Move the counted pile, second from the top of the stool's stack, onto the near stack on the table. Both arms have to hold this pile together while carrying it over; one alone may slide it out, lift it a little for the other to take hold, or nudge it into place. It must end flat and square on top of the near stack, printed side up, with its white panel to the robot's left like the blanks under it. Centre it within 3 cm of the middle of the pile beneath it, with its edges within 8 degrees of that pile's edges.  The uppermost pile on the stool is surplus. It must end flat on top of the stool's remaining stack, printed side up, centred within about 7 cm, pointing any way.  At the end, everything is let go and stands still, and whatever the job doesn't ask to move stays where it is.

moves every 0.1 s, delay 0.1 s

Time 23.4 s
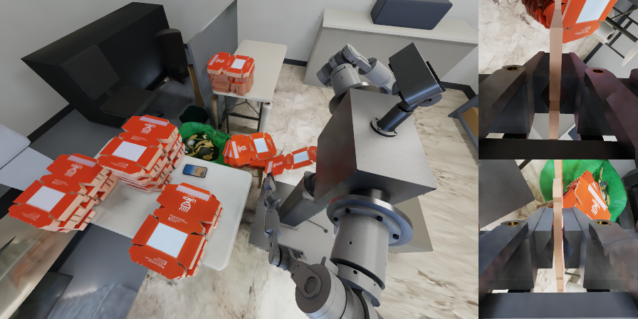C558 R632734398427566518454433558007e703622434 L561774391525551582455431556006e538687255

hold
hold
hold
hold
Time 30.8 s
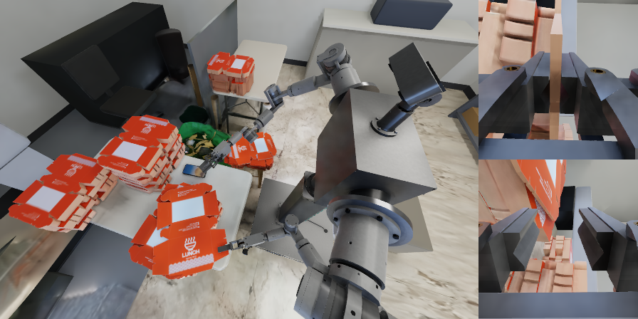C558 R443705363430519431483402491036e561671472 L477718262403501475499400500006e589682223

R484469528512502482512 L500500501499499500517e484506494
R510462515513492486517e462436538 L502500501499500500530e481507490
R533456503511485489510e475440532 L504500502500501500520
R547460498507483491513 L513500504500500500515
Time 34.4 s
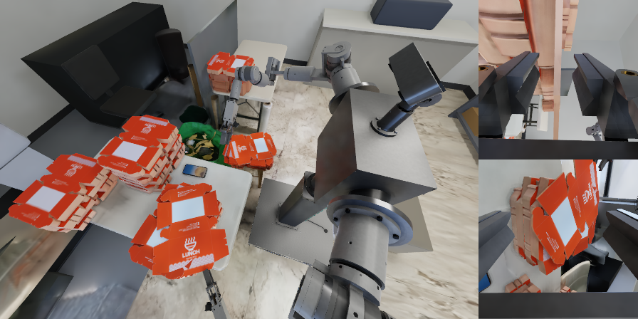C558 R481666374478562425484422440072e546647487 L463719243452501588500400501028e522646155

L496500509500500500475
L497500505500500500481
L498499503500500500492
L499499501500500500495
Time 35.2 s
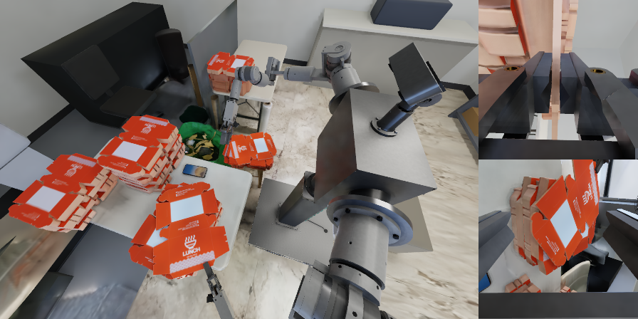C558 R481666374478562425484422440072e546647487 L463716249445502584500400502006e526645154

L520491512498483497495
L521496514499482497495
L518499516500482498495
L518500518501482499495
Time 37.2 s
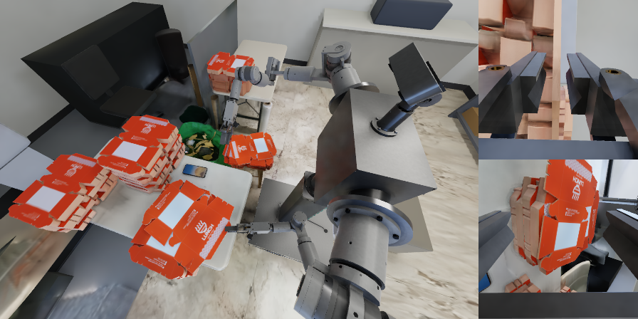C558 R481666374478562425484422440072e546647487 L483718284400500495500400501020e580685222

hold
hold
hold
L502501500500500500516
L505501500500500500516
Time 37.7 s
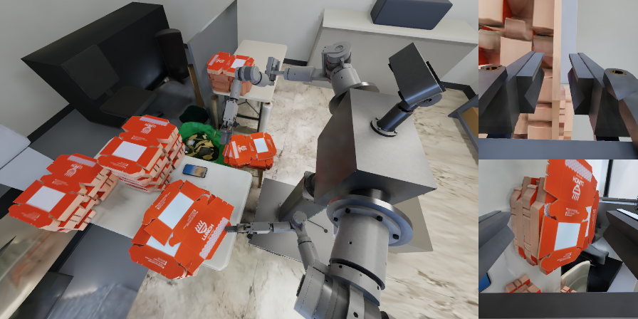C558 R481666374478562425484422440072e546647487 L484719284400500495500400501026e580685222

L514501500500500500515e494502499
L522500501500500500507e494502499
L526500501500502500500
L526501500500503500500
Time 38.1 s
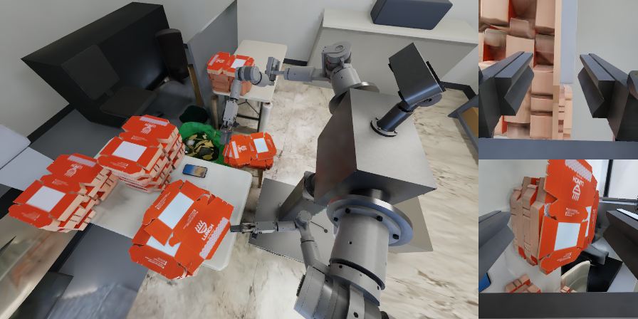C558 R481666374478562425484422440072e546647487 L490718285400500496500400500040e578685219

L510500483500514499500
L493499465500525499500e471482398
L487501451498528500500e455468387
L485500447498528501500
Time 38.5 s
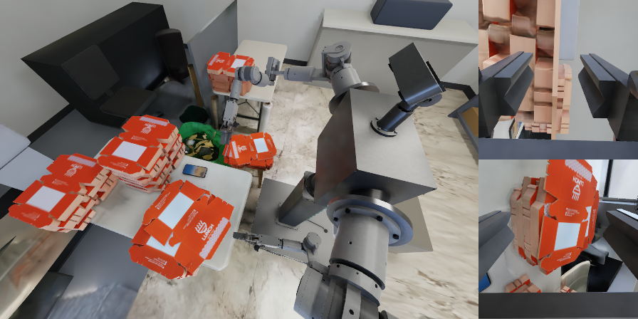C558 R481666374478562425484422440072e546647487 L492718273404501527499400499040e569676190

L484501448498528501500
L483500454498528501500
L481500455498528501500
L479500455498528501500e445451467
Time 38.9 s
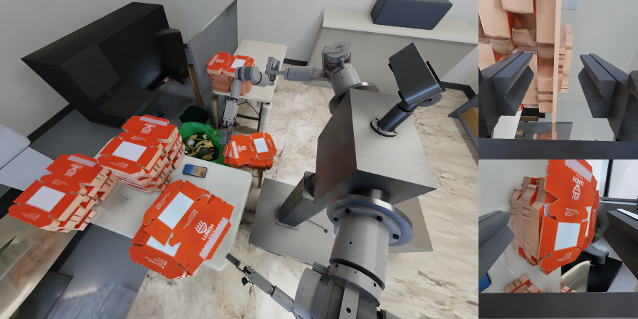C558 R481666374478562425484422440072e546647487 L485719251423500563498400499040e545656159

L476500458498528501500e451462483
L472499459498528502500
L470498466499525502500
L470498472500522502500
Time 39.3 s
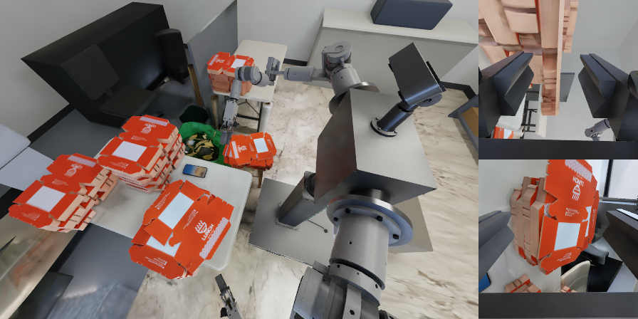C558 R481666374478562425484422440072e546647487 L475719235451501587498400500040e526644153

L479499481500514502500
L487498491499509502500
L495499497500504500500
hold
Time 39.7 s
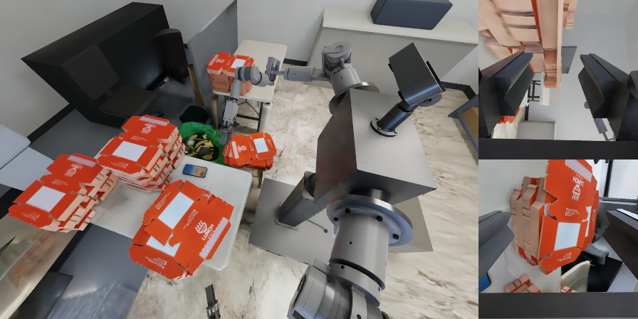C558 R481666374478562425484422440072e546647487 L468719228468501595500400501040e517648158

hold
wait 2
L500500506
L499500513500498500500
L498500521500496500495
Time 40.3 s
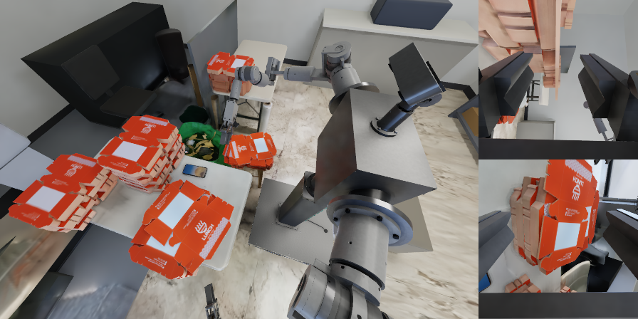C558 R481666374478562425484422440072e546647487 L468719230468500595500400500040e517647158

L498500527500495500495
L499500528500495500492
L498500528500494500500
L498500528500494499493
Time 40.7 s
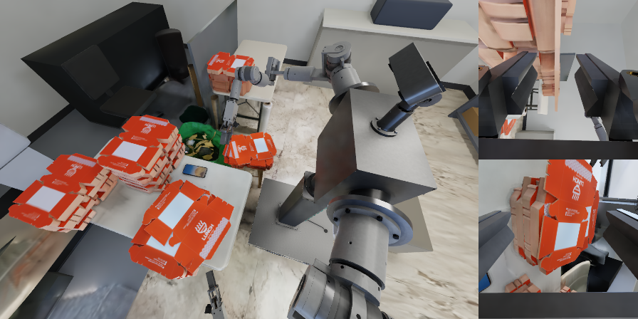C558 R481666374478562425484422440072e546647487 L467719242461500592501400500033e517646157

L498501528500495499500
L498500529500495500493
L498500529500495500500
L499501521500496499500
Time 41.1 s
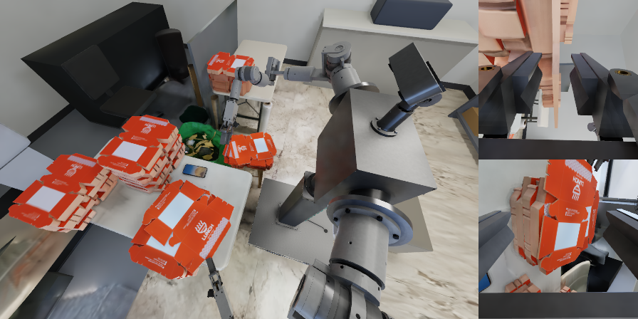C558 R481666374478562425484422440072e546647487 L466718254454501589501400501024e518646157

L500500514501497499500
L499500508500499500478
L498500505500500500478
L498500503500500500489e504503500
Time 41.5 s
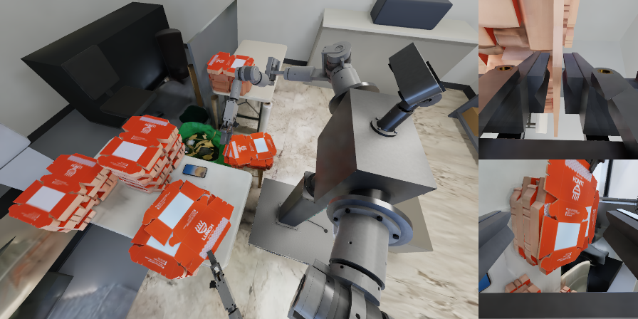C558 R481666374478562425484422440072e546647487 L466718260451500587500400500009e520648157

L499500502500500500495e505502499
L502497502499497500495
L505494503498494499495
L510489507498490497495
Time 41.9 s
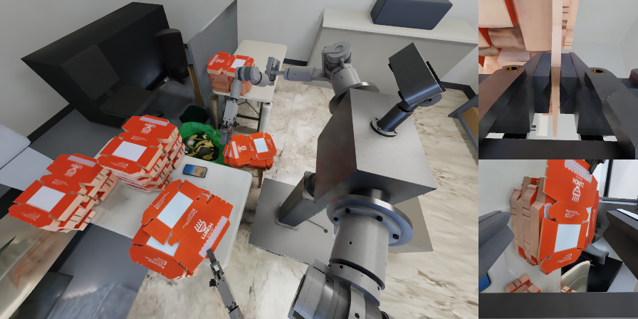C558 R481666374478562425484422440072e546647487 L466717261449501586500400501006e523648156

L513484510497486496495
L515492511498484497495
L514500511500484498495
L513501513501484499495
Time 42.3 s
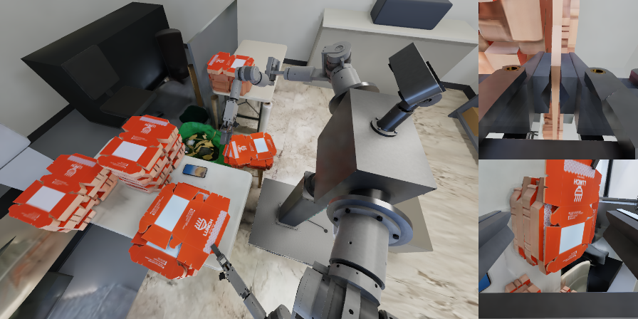C558 R481666374478562425484422440072e546647487 L471713266433506574497400505006e536650154

L512501514501483499495
L511501515501483499495
L509501516501484499495
L508504517502484500495
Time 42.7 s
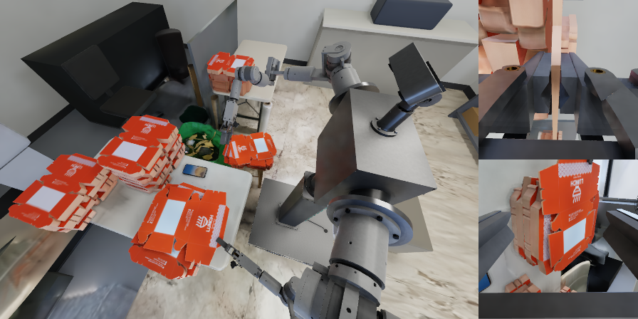C558 R481666374478562425484422440072e546647487 L476713273417505555496400504006e555663165

L507509517502484502495e544534552
L506511516501485503495e536530553
L504512514501487503495
L502508511501492502495
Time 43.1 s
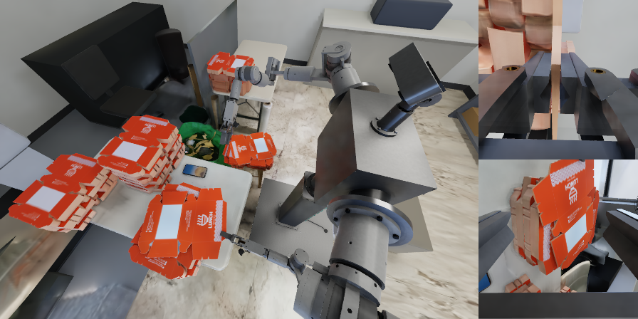C558 R481666374478562425484422440072e546647487 L479717280406502535498400500006e570676184

L501504507500495501495
L500502503500497501517
L500501500500499500517
L500500500500500500515
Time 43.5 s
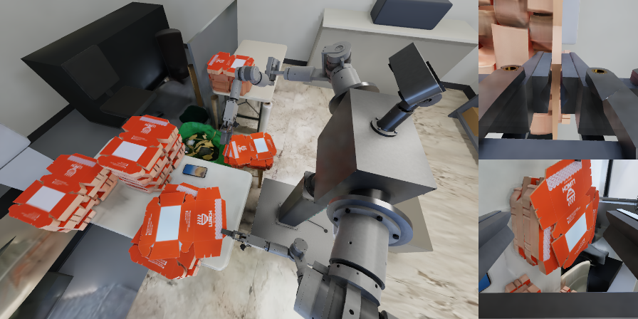C558 R481666374478562425484422440072e546647487 L479718282404500528500400500013e573680194

L500500499500500500505
hold
hold
hold
L502500499500500500516
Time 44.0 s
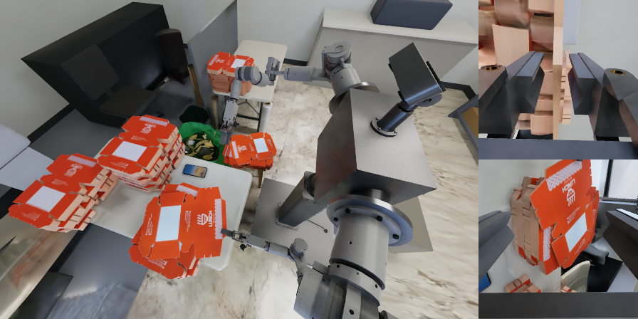C558 R481666374478562425484422440072e546647487 L479719282404500528500400500021e573680193

L505501499500500500516
L513501496500500500515
L521500494500500500507
L525501492
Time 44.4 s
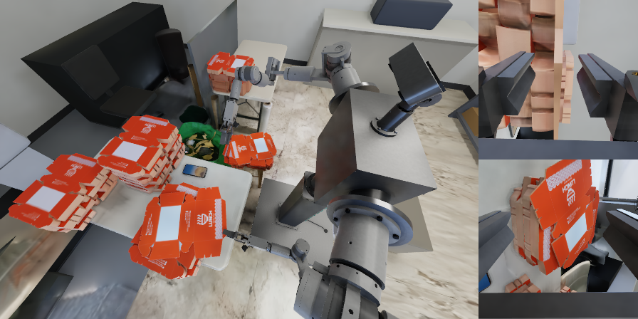C558 R481666374478562425484422440072e546647487 L482719281404500528500400500038e574679192

L527501491
L518499479500510500500e501479462
L509498467500520500500e479466434
L500500459498522500500
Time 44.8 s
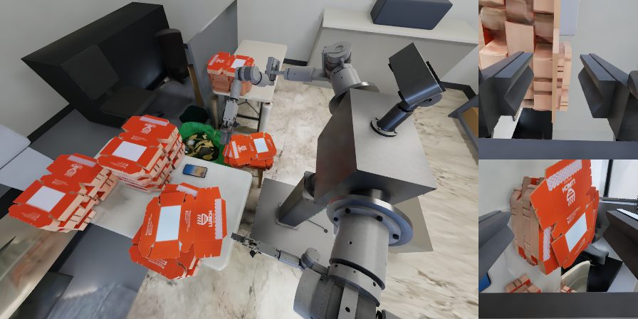C558 R481666374478562425484422440072e546647487 L492718274407499538500400498040e575673183

L494500458498521500500
L492500462498519501500
L492500468499518501500
L493500478499512501500
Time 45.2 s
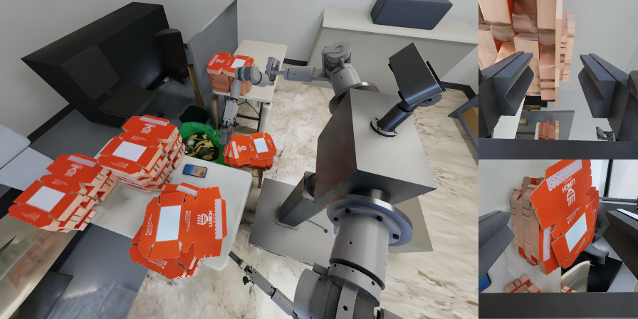C558 R481666374478562425484422440072e546647487 L490719257423500564499400500040e557657159

L496499487499507501500
L499499495500503500500
hold
hold
